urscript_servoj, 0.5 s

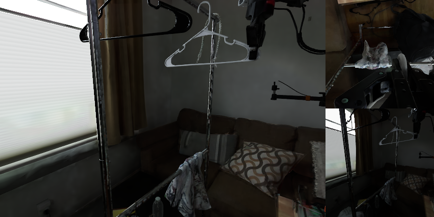R joints -8 -37 4 -103 1 68 2, 292 -4 932, 3 -3 -100, 12 99 -3, 6. Camera 210 611 861, 58 -79 -19, -81 -59 0
servoj([-0.1354, -0.6492, 0.0638, -1.7945, 0.0218, 1.1943, 0.0333])
rq_move(238)

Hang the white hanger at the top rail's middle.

servoj([-0.1224, -0.3267, 0.1639, -1.3105, 0.0500, 1.1344, 0.1238])
rq_move(255)
